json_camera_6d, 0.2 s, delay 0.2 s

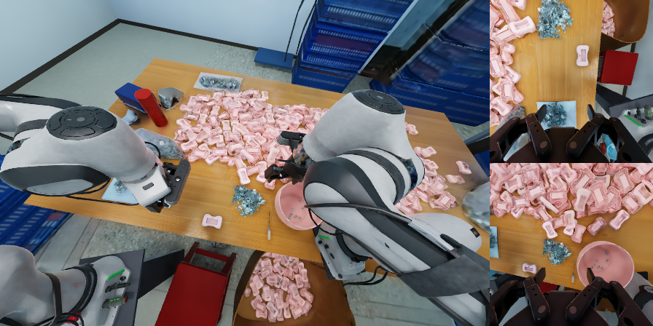R 130 68 506, -17 45 88, 98 9 15, 90. L -266 109 504, -9 48 87, -14 86 -49, 90. Camera 699, 8 -45 -89
{"right": {"position": [0.130, 0.068, 0.506], "rotation": [0.017, -0.889, 0.458, 0.985, 0.095, 0.147], "gripper": 0.090}, "left": {"position": [-0.266, 0.109, 0.504], "rotation": [0.986, 0.164, 0.011, -0.138, 0.859, -0.493], "gripper": 0.090}}

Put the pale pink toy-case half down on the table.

{"right": {"position": [0.132, 0.067, 0.504], "rotation": [0.029, -0.888, 0.459, 0.986, 0.101, 0.135], "gripper": 0.089}, "left": {"position": [-0.266, 0.109, 0.504], "rotation": [0.986, 0.165, 0.011, -0.139, 0.860, -0.492], "gripper": 0.090}}
